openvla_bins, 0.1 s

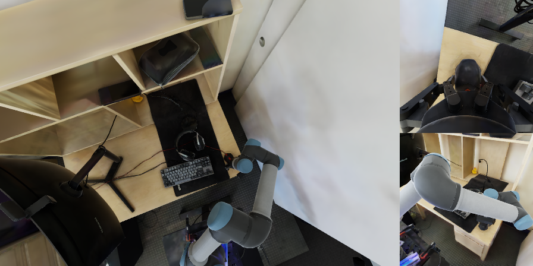R 223 203 1127, -6 9 99, -80 59 -10, 66. Camera 1178, 0 -16 -99

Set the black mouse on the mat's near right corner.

128 128 128 128 128 128 78
